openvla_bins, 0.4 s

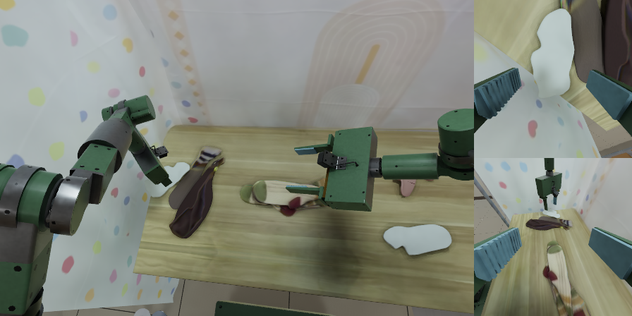R 132 25 613, -77 5 64, 27 -88 39, 86. L -232 40 850, 12 43 89, 58 70 -42, 86. Camera 817, -12 -44 -89

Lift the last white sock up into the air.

129 128 128 128 128 129 255 128 129 131 128 128 128 254
